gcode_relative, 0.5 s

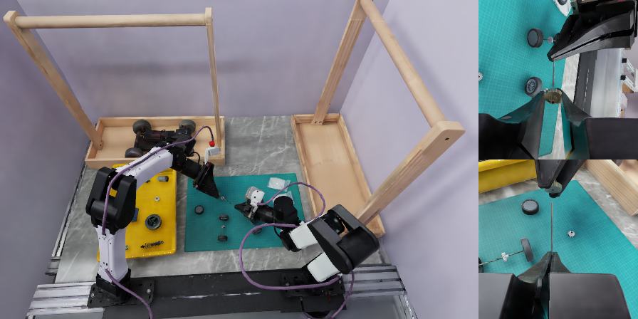R 250 -72 85, 48 86 -16, 88 -46 12, 1. L 290 2 123, -31 -86 -41, -61 -15 78, 19. Camera -156 -49 972, 57 -3 -82, -5 -100 1

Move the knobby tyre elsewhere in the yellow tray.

T1 G91 G1 X0.0 Y0.0 Z0.0 A0.0 B0.0 C0.0 S0.0
T2 G91 G1 X-0.4 Y0.1 Z-0.2 A0.2 B0.1 C-0.1 S12.7
